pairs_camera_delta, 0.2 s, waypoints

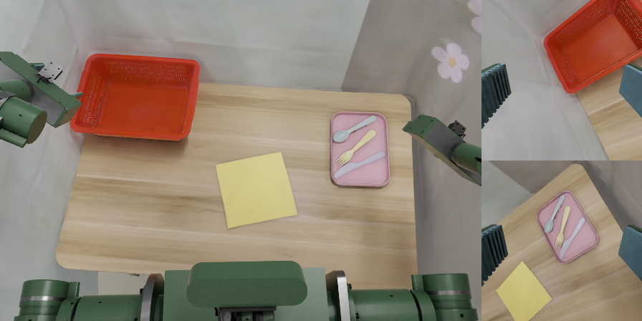R 397 -44 908, 1 -20 98, 79 60 12, 86. L -375 -158 863, -2 -27 96, 78 60 18, 86. Camera 1176, 0 -35 -94

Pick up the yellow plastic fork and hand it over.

R: position x=+0 y=-18 z=+35 rotation rx=-4.3 ry=+1.7 rz=+2.9 | L: position x=+0 y=+2 z=+1 rotation rx=-0.1 ry=+0.0 rz=+0.0
